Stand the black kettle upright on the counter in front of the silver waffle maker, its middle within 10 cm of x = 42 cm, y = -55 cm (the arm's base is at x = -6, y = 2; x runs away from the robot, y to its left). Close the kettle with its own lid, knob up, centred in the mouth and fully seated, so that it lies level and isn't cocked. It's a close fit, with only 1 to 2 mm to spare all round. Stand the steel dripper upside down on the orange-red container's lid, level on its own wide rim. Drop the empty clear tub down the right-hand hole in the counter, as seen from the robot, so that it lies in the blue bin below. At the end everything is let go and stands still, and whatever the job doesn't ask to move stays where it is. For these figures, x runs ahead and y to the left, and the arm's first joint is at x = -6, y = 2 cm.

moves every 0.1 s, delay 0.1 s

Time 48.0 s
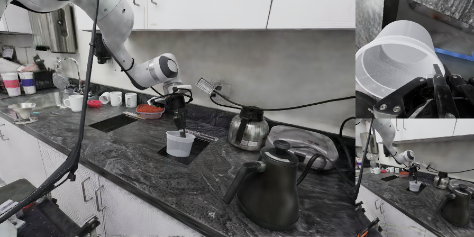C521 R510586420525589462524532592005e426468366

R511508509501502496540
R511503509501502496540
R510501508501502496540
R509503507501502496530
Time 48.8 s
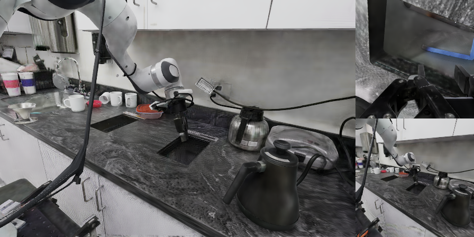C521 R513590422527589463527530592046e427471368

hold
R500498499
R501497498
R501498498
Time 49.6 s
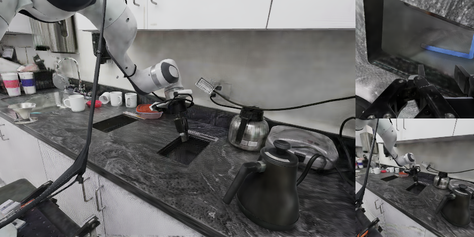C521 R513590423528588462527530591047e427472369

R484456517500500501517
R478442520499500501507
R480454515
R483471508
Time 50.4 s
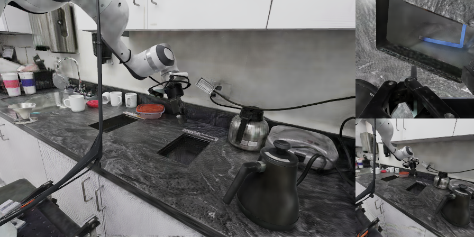C521 R510574429530588462527530591064e422468367

R495501499501500503500
R496500500
R497499499
R498498500
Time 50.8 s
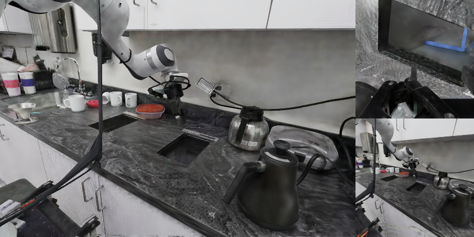C521 R509574429528588462527530591064e423468367

R498498499
R499499499
hold
hold
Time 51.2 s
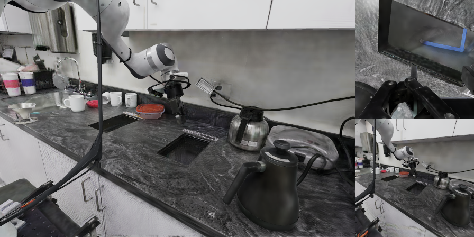C521 R508574429528589463527530592064e423467367

hold
hold
hold
hold
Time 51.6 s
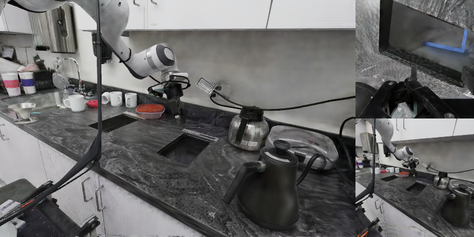C521 R508574429528589463527530591064e423467367

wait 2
R500500501499499500500e500500500
R498502500498496501500e500500500
R495504499495490501500e500500500
R493507497491484501500e499499499
R491508496488478501500e499498498
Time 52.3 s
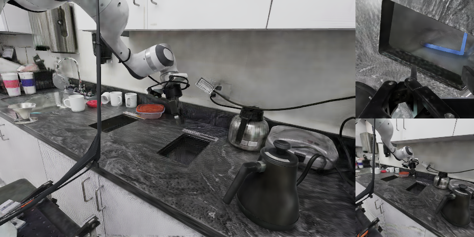C521 R507575429528588462522533592064e423467367

R488509495485472501500e499497497
R486509496482467502500e498496496
R483509498479461502500e497495495
R481507501477456502500e497494494
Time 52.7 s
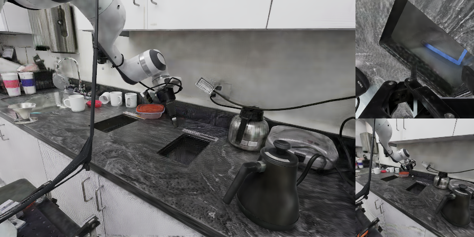C521 R502579429536584458495546589064e422466366

R479506504475452502500e496492493
R476504508473448502500e495491492
R473501513471445501500e495490491
R470498520470442500500e494490490
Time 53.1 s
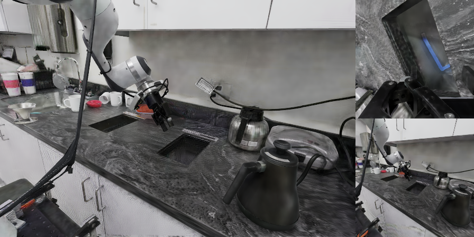C521 R493582431553575460455565562064e421465365

R465496526468439498500e494489489
R460493531467437496500e493489489
R454491535467436493500e492488488
R448489539467436490500e492488487
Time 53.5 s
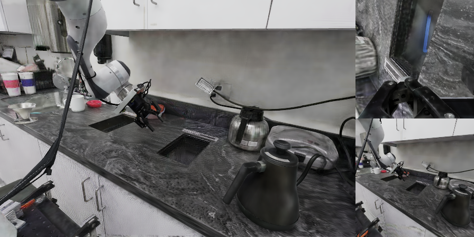C521 R481582440574564478435576502064e419463363

R441486541468435487500e491487487
R433484542468436484500e491487486
R426482541470437481500e490487486
R419481539472438478500e490487486
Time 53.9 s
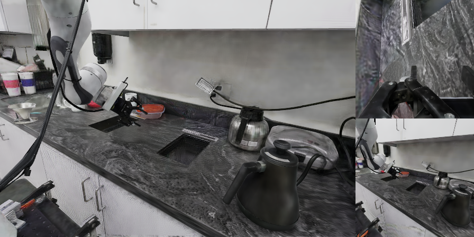C521 R461579452584552513465571440064e416460361

R414481535475439475500e489488485
R410481530478442473500e489488485
R408481524481444472500e489488486
R408481518484448472500e489489486
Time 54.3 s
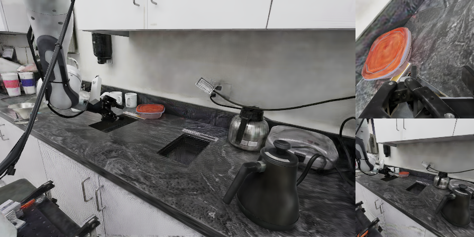C521 R433575463575542551527551419064e414457358

R411481511488451472500e489489486
R415482506491455473500e489490486
R421484501494459475500e489490487
R429485499496464478500e490491488
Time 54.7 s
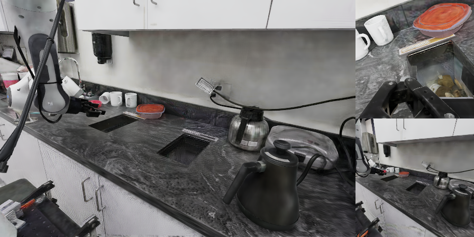C521 R405572465552533579576524439064e411455355

R438486498498469481500e491492489
R448486498499475484500e492493490
R460487500500480488500e493494492
R473487504501487493500e495495493
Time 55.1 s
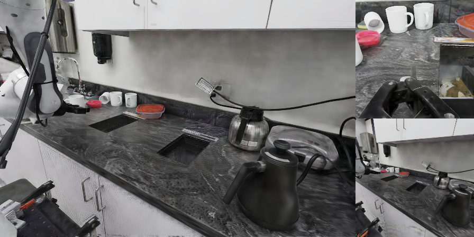C521 R386571462532529590594503465064e409453353

R485488508502492498500e496497495
R493488510503496500500
R496488512503497502500
R496488512503498503500
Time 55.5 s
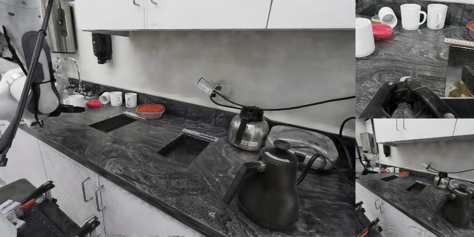C521 R382571460527529592596497473064e408453352

R496488513503498503500
R496488513503498503500
R497489512503499503500
R498492510503499503500
